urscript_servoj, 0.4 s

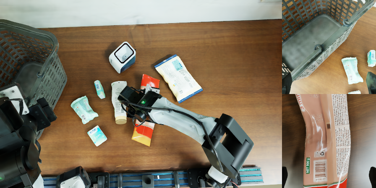R joints 49 104 72 -52 13 65, 253 -8 86, 24 -6 -97, -26 -96 0, 97. L joints 20 50 77 -70 -3 -3, 203 336 353, 67 31 -68, 42 -91 -1, 89. Camera 15 30 919, 36 -2 -93, -5 -100 0
servoj([0.8604, 1.8126, 1.2529, -0.9136, 0.2273, 1.1288]) # right
rq_move(0) # right
servoj([0.3467, 0.8690, 1.3508, -1.2178, -0.0596, -0.0481]) # left
rq_move(19) # left

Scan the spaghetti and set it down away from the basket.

servoj([0.8602, 1.8387, 1.2246, -0.8870, 0.2227, 1.1381]) # right
servoj([0.4487, 0.8561, 1.3825, -1.2061, 0.0613, 0.0438]) # left
rq_move(18) # left
